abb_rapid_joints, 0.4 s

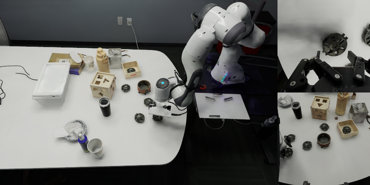R joints 48 46 -13 -125 16 165 121, 427 250 48, -2 -11 -99, 99 -16 -1, 75. Camera 533 977 1140, 3 -64 -77, -100 -4 0
MoveAbsJ [47.6,46.5,-12.8,-125.1,16.1,165.0,120.6], vmax, fine, tool0;
g_MoveTo 75.4;

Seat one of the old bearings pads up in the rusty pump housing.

MoveAbsJ [23.2,42.4,7.6,-132.4,20.0,179.4,106.4], vmax, fine, tool0;
g_MoveTo 76.3;
